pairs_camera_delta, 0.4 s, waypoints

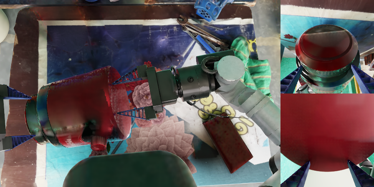R -57 12 773, -98 20 10, 17 97 -19, 77. L -303 64 813, 61 5 79, -17 -97 19, 103. Camera 977, 8 -21 -98

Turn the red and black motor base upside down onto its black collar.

R: position x=-14 y=+2 z=-13 rotation rx=-0.4 ry=-1.8 rz=-0.2 grip=+1 | L: position x=-6 y=+5 z=+4 rotation rx=-0.2 ry=+2.0 rz=-0.4 grip=-1
